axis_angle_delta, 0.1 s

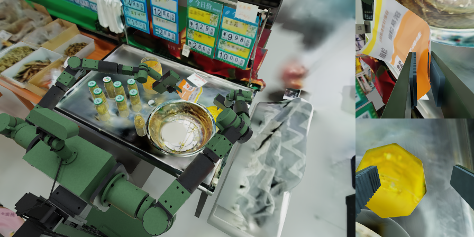R 714 -370 112, 35 8 -93, -18 -97 -15, 83. L 685 -71 171, 40 -54 -74, -40 62 -68, 13. Camera -98 -491 1109, 52 28 -81, 48 -88 0

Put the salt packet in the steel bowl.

right position: 0.1 0.2 0.3; rotation: 0.25 -0.93 0.25 0.3; gripper: 8.4
left position: -5.5 -2.5 0.6; rotation: 0.05 0.03 -1.00 8.4; gripper: 0.0
